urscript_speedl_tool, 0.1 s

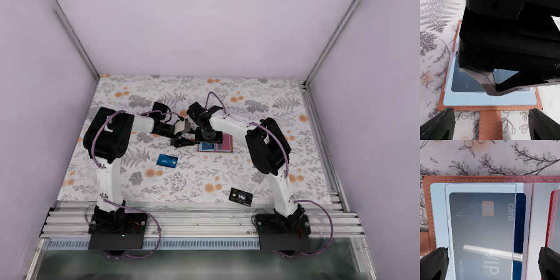R 29 823 463, 5 98 20, 100 -4 -1, 70. L -45 812 470, 90 44 -3, -2 -2 -100, 58. Camera 850, 4 87 49, 100 -4 0

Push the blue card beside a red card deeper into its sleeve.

speedl(in_tool([-0.006, 0.001, 0.008, -0.04, -0.04, 0.06]), a=5) # right
rq_move(61) # right
speedl(in_tool([0.000, 0.000, 0.000, 0.00, 0.00, 0.00]), a=5) # left
rq_move(97) # left
